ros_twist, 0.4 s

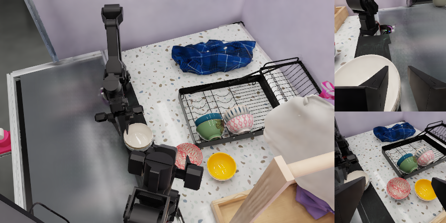R 35 -253 357, 50 70 -51, 82 -57 1, 83. L -61 8 113, -11 -90 -43, -99 14 -5, 23. Camera -89 -564 1065, 19 53 -83, 94 -34 0

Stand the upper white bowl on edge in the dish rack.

right_twist: {linear: {x: 0.000, y: 0.000, z: 0.000}, angular: {x: 0.00, y: 0.00, z: 0.00}}
right_gripper: {position: 0.083}
left_twist: {linear: {x: -0.007, y: -0.031, z: -0.018}, angular: {x: -0.05, y: 0.04, z: 0.01}}
left_gripper: {position: 0.024}
